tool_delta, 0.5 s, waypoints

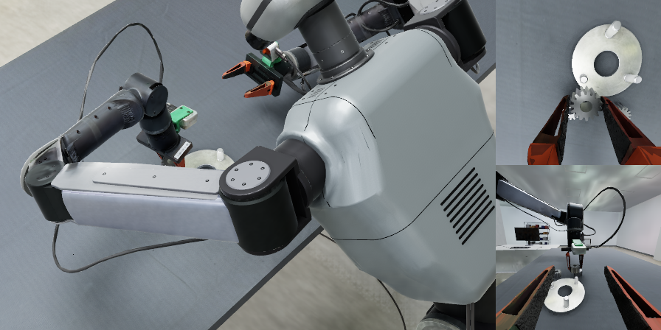R -19 1067 1145, -74 -22 -64, -65 0 76, 63. L -160 1151 1002, 12 98 16, 82 -1 -58, 42. Camera 1218, 0 76 65, 100 0 0

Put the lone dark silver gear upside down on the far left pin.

R500500500500499501501 L502500503500502500458
